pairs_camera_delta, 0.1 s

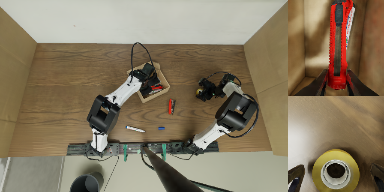R 396 -28 954, -32 3 95, 70 -67 26, 84. L 16 -43 882, 22 18 96, 48 84 -26, 23. Camera 903, 3 -32 -95

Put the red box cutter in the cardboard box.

R: grip=+1 | L: position x=+2 y=+8 z=+8 rotation rx=-1.5 ry=-1.3 rz=+0.9 grip=-23
